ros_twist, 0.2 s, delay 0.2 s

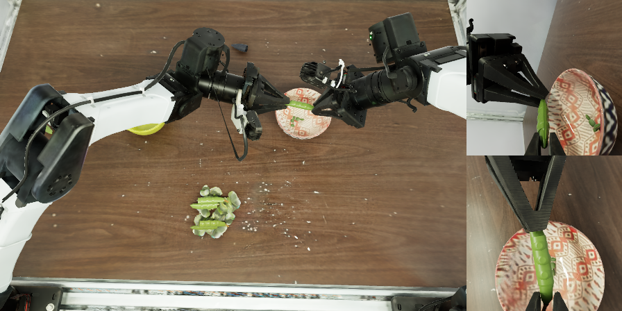R 380 -176 90, 13 62 -78, 97 -26 -5, 8. L 389 -102 95, -13 -97 -22, -29 25 -93, 6. Camera 31 -19 726, 36 2 -93, 3 -100 -1

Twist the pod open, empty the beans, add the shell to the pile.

right_twist: {linear: {x: 0.000, y: 0.000, z: 0.000}, angular: {x: 0.00, y: 0.01, z: -0.01}}
right_gripper: {position: 0.006}
left_twist: {linear: {x: -0.008, y: 0.003, z: -0.003}, angular: {x: 0.24, y: 1.67, z: 0.37}}
left_gripper: {position: 0.004}
